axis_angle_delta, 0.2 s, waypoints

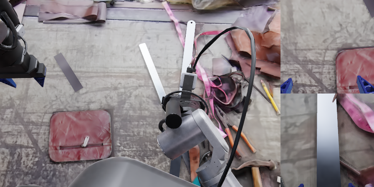R 458 -14 29, 64 14 -75, 22 -98 0, 51. L 285 402 150, -4 -2 -100, 40 -92 0, 75. Camera 129 1 861, 33 13 -94, 37 -93 0

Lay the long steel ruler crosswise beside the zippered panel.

right position: 0.0 -0.1 0.0; rotation: -0.99 -0.12 0.08 0.1; gripper: 5.1
left position: 0.3 0.3 0.2; rotation: -0.22 0.97 0.08 0.2; gripper: 7.5
